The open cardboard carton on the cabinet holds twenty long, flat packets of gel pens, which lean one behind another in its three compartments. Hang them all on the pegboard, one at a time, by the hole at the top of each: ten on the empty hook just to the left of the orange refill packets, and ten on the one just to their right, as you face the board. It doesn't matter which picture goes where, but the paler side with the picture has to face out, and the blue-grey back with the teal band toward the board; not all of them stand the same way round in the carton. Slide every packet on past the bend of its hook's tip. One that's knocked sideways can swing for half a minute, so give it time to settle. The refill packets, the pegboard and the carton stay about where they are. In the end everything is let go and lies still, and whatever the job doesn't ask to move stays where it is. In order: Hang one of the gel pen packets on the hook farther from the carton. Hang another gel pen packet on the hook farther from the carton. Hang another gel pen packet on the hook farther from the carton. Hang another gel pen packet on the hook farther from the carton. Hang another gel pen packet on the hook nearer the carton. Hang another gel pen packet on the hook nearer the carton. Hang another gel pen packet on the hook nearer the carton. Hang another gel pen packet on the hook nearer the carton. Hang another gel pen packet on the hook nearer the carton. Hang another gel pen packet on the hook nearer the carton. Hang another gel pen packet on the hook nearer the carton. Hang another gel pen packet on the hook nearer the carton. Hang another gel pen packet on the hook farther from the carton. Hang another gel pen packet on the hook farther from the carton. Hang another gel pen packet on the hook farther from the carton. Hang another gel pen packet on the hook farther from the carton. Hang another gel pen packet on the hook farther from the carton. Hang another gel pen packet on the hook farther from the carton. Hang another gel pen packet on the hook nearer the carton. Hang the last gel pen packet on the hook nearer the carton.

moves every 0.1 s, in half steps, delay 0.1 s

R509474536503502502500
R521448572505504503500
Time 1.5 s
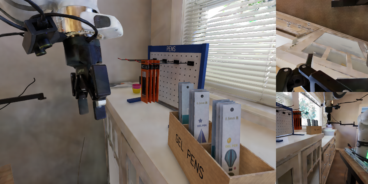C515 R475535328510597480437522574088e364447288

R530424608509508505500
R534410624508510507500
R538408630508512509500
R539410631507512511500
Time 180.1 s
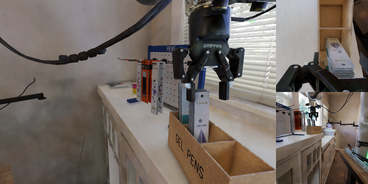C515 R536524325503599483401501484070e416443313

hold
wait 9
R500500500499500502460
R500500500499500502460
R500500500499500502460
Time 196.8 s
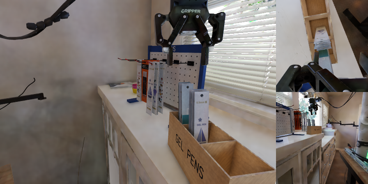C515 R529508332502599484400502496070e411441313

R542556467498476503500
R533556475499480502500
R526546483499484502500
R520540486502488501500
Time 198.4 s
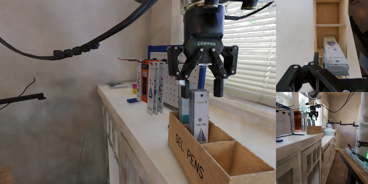C515 R534523326503598483401501485070e415443313

R508506498
R504504500
R502500504
R501498505
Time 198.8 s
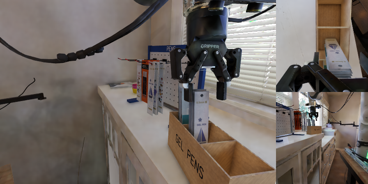C515 R535524326503598483401500484070e416443313

R500498504
R500498504
R500498504
R500498504
R500498504
R500498504
R500498504
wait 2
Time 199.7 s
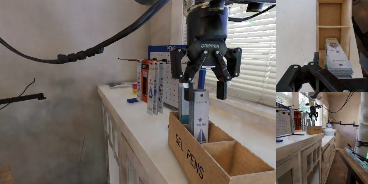C515 R535524326503599484401501484070e416443313

hold
hold
R498500499499500502460
R498500499499500502460
R498500499499500502460
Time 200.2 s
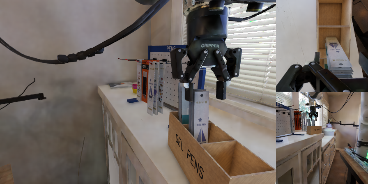C515 R535524326503599484401501484059e416443313

R498500499499500502461
R498500499499500502470
R498500499499500502479
R498500499499500502486
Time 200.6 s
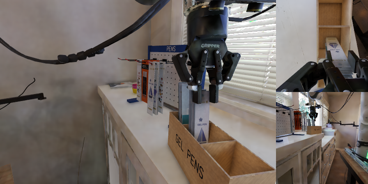C515 R535524326503599484401501484033e416443313

R497500501499500502486
R497500501500500500486
hold
hold
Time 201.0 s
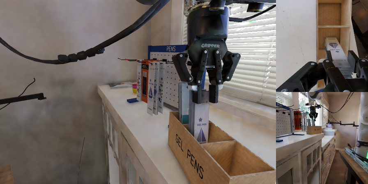C515 R535524326503599484401500484033e416443313

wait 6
R499486497
R500474496
R500426500
R497380505
R497394505
R499426506
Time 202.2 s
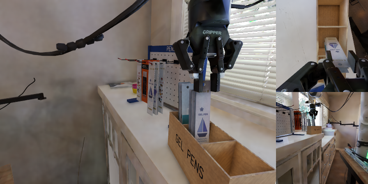C515 R535512326503599483401500484033e415443313

R499468502
R500494500
hold
hold
